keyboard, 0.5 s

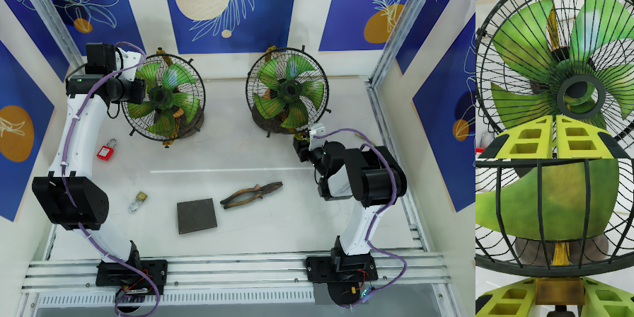R 201 866 602, -37 18 91, 93 0 38, 23. L -294 669 628, 16 73 66, 97 0 -23, 0. Camera 962, -1 86 51, 100 2 0

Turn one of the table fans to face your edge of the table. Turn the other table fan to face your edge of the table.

R> d65 f1 w35 q17 x15
